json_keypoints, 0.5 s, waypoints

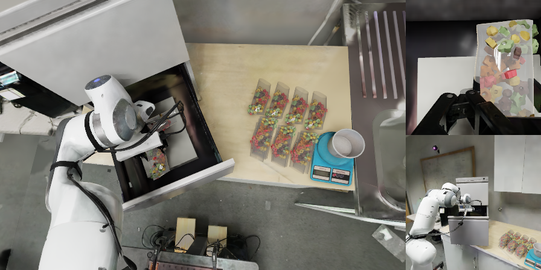R 559 55 177, -38 -16 -91, -35 94 -2, 61. Camera 438 -208 952, 24 12 -96, 3 -99 -11
{"arm": {"points": [605.3, 74.7, 286.1, 573.5, 17.5, 177.7, 544.9, 93.0, 176.3]}}

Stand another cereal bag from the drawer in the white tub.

{"arm": {"points": [629.1, 9.1, 430.2, 608.5, -64.1, 329.0, 596.4, 12.8, 307.9]}}
